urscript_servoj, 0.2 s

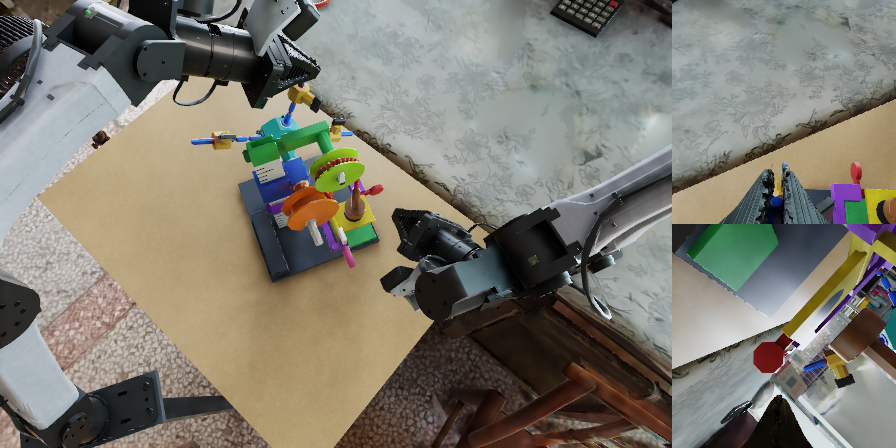R joints 95 74 33 -21 58 -67, 124 -142 117, 83 31 -47, 16 67 72, 0. L joints -49 116 117 -42 30 22, 299 -66 276, 6 -82 -58, -100 -8 2, 8. Camera -83 15 709, 36 -10 -93, -32 -95 -2
servoj([1.6524, 1.2942, 0.5702, -0.3585, 1.0077, -1.1674]) # right
rq_move(255) # right
servoj([-0.8520, 2.0277, 2.0369, -0.7275, 0.5151, 0.3870]) # left
rq_move(234) # left

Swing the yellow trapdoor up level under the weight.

servoj([1.6247, 1.2798, 0.5475, -0.3752, 0.9417, -1.3342]) # right
servoj([-0.8021, 1.9364, 1.9558, -0.7550, 0.5426, 0.4184]) # left
rq_move(242) # left
